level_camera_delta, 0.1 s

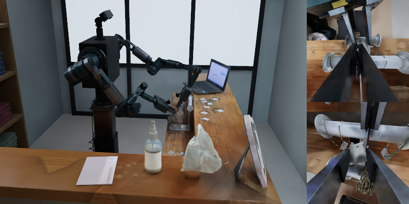R 141 787 1970, 84 52 13, 13 3 -99, 26. L 170 744 1956, -44 90 3, 12 3 99, 2. Camera 712, 0 34 94, 100 0 0

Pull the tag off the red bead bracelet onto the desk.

R500500500500500500494 L500500500500500500498
